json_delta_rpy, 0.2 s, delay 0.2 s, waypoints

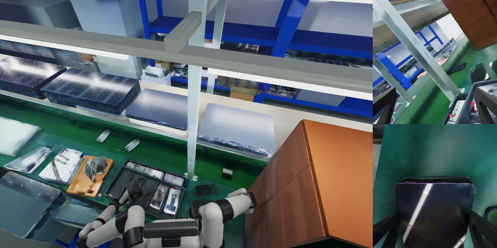R 131 -97 29, 1 1 -100, 100 9 1, 75. L 314 175 210, 20 -96 20, -74 -28 -61, 88. Camera -104 -43 1264, 67 -3 -74, -4 -100 0

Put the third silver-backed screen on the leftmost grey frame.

{"right": {"position": {"x": 1.0, "y": 0.6, "z": -1.2}, "rotation": {"roll": -0.2, "pitch": -0.3, "yaw": 0.2}, "grip": 0.70}, "left": {"position": {"x": 0.1, "y": -0.4, "z": 0.2}, "rotation": {"roll": -0.2, "pitch": 0.2, "yaw": 0.2}, "grip": 1.00}}
